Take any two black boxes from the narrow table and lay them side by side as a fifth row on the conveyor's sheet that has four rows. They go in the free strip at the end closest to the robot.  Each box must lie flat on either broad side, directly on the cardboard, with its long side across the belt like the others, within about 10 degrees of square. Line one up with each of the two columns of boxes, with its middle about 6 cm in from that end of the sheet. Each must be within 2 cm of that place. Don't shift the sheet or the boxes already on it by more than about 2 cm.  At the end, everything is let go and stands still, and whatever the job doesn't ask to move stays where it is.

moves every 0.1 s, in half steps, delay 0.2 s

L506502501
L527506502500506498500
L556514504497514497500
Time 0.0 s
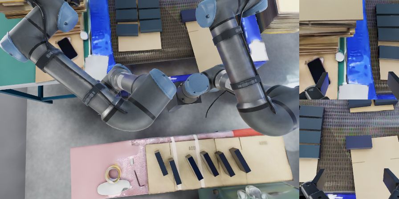C580 R570659407495588547599499511087 L409657386493587549599503510087

L591522504494524493500
L619530500492530492500
L643536491492536490500
L662542474490542490500
L679546456488548490500
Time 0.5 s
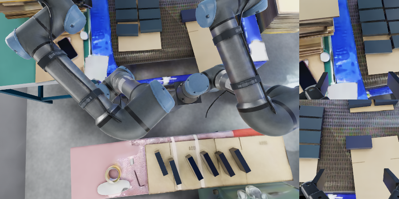C580 R570659407495588547599499511087 L429662386505589545600498492087

L687550436484552491500
L690552413482554492500
L684552389480556492500
L675552365480558494500
L658552344481560496500
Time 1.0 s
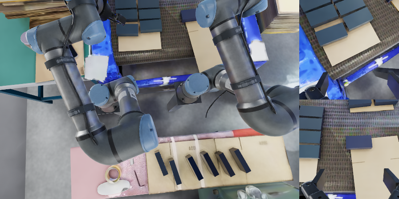C580 R570659407495588547599499511087 L470673371527592527588488455087

L638552326479560498500
L613552315480560500500
L587548311480558502500
L562546310480558504500
L539542315481554506500
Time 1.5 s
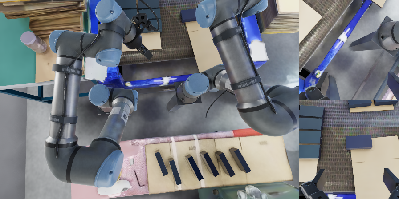C580 R570659407495588547599499511087 L500685333534594498559477422087

L517540326483550508500
L497534341488546509500
L486530362490542508500
L478526382490536508500
L477522407491528506500
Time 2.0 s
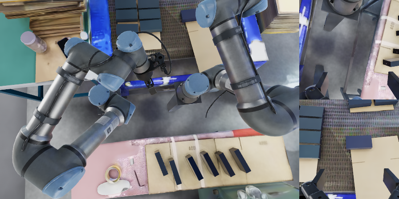C580 R570659407495588547599499511087 L503694292521594473524468408087

L480514431495520505500
L487508460497512503500
L494504483
L497502497
hold
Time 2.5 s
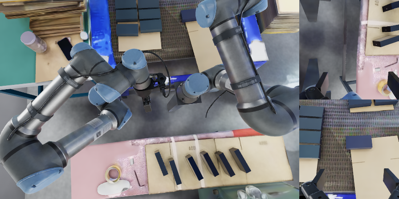C580 R570659407495588547599499511087 L500696281515593468514465407087

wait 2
L502502500502502500500
L510504500502508502500
L523510501504518501500
L537518500505526503500
L552526493509534502500
L566536481511542504500
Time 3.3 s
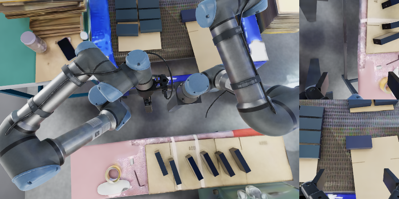C580 R570659407495588547599499511087 L504699281510594469503468405087

L579548466513548503500
L588562446515552501500
L593578420515556501500
L591592394516558498500
L583608367516560498500
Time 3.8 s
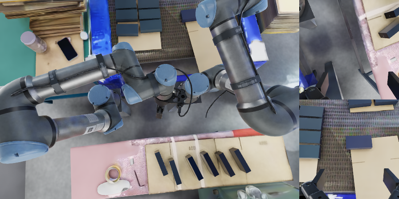C580 R570659407495588547599499511087 L523712269498597477467478408087

L568620344516560497500
L545630326515560495500
L521634317515558493500
L496636316512554491500
L475632323510550492500
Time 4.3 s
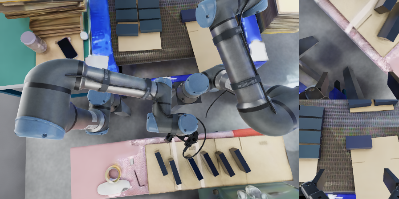C580 R570659407495588547599499511087 L534740233495599491428490431087

L459624341510546492500
L449610362508540492500
L449594388507532494500
L455570418503524495500
L470544449503514497500
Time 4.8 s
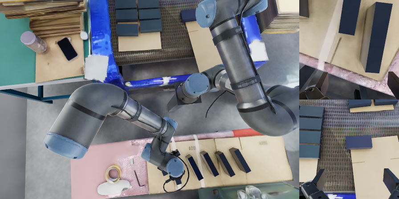C580 R570659407495588547599499511087 L524765201499600499410498457087

L487518478502506498500
L497506495
hold
hold
hold
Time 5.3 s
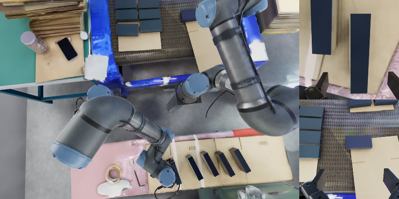C580 R570659407495588547599499511087 L521769196500600500408500462087

L499510496507500503474
L498518492511500506474
L498522490514502507476
L498520492511502506493
L498518492511500506500
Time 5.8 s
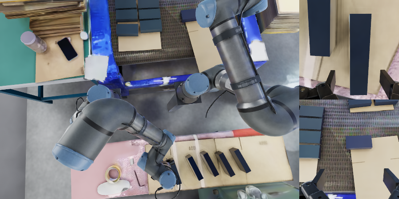C580 R570659407495588547599499511087 L521772195497600506408500462061

L498516492511500504500
L498514492511500504500
L499514494509500504500
L501514494509500504500
L501512496509500504500
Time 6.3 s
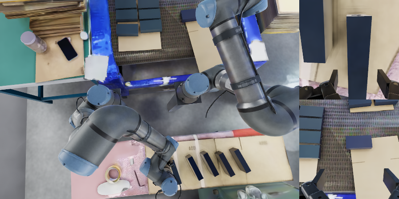C580 R570659407495588547599499511087 L521775194494599514407500462061

L499510496509500502500
L499510496507500503500
L499510496
L502508498504500501500
L500506498504500501500
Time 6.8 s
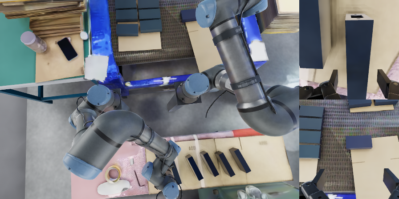C580 R570659407495588547599499511087 L521777193492598519407500462061

L502504498
L500506498505500503500
L502506498
L500506498
L500504498502500502500
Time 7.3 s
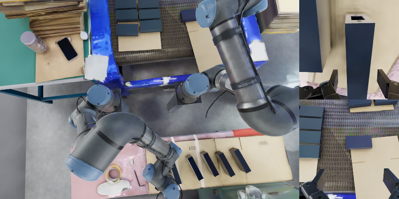C580 R570659407495588547599499511087 L521779193491597523408500462061

L502504498
L502506498505500503500
L502506498
L499506496504500501500
L500506498504500501500
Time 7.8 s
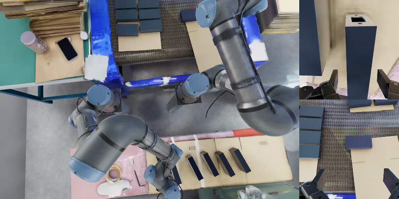C580 R570659407495588547599499511087 L521780193489596525408499462061

L500506498
L502504498
hold
hold
hold
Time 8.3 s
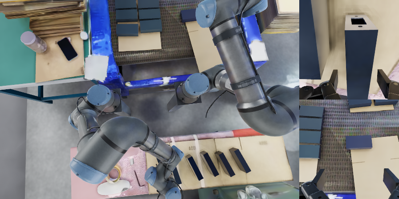C580 R570659407495588547599499511087 L522781192489596526408500462061

hold
L500500500502500500460
L500500500502500500460
L500500500500500500460
L500500500500500500460
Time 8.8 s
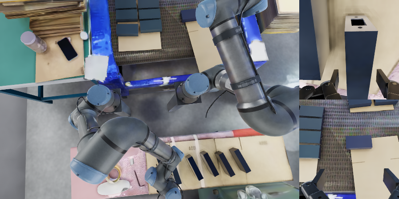C580 R570659407495588547599499511087 L521781192489596527408500462042

L500500500500500500464
L498500502500500500464
L498500500500500500464
hold
hold
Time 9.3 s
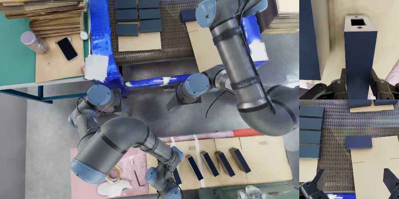C580 R570659407495588547599499511087 L521781192489596527408500462035

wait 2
L500474500
L500448500
L501406504
L501384506
L499376531498492492490
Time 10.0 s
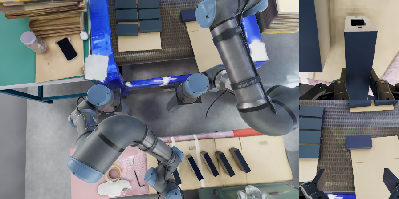C580 R570659407495588547599499511087 L521771193489596527408500462035

L497384552497486484490
L490404584495478477490
L488414593494476473490
L487426605494474473490
L487426605496476472490
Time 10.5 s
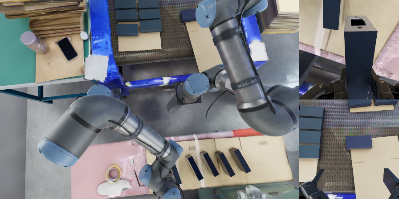C580 R570659407495588547599499511087 L519750205497597524413509452035

L487430609498476472490
L487430607500478471490
L487430609500478471490
L487430609500478473490
L485430610502478473490
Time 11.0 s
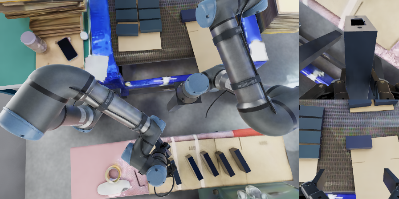C580 R570659407495588547599499511087 L516734229514596523426525437035

L485430610504478472490
L485430610506480472490
L485430610507480474490
L485432610507480476490
L484432610509482475490
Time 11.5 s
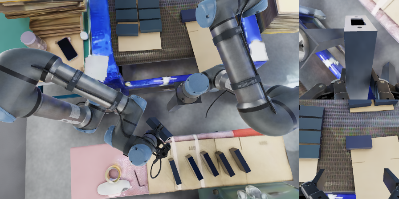C580 R570659407495588547599499511087 L512717256530590530447543427035

L484432610509482475490
L484430610511482477490
L484430610511482477490
L484430610514484479490
L482430611516484478490
